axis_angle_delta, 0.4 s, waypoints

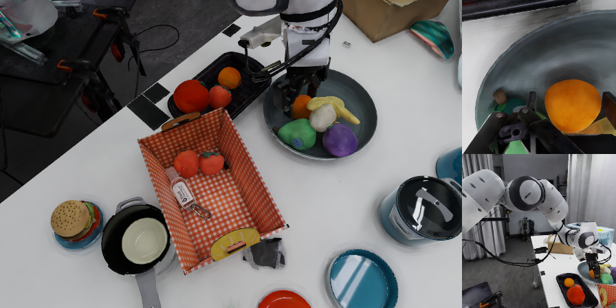R 740 -118 32, 14 -12 -98, 60 80 -2, 72. Camera 692 -549 577, -12 45 -89, 97 23 -2

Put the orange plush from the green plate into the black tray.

position: 0.3 0.1 -0.3; rotation: 0.37 -0.63 0.68 0.8; gripper: 1.3
